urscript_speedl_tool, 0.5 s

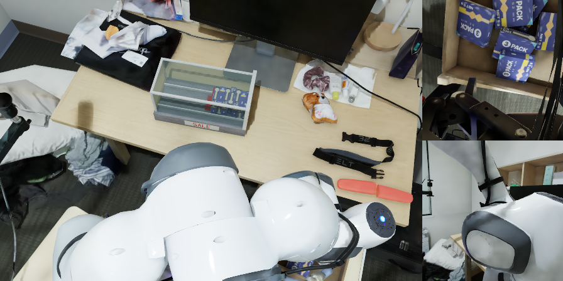R 274 1027 164, -14 99 1, 96 14 -23, 88. Camera 1122, 0 90 43, 100 0 0

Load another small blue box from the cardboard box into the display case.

speedl(in_tool([-0.025, 0.019, 0.092, -0.11, -0.15, 0.22]), a=5)
rq_move(0)
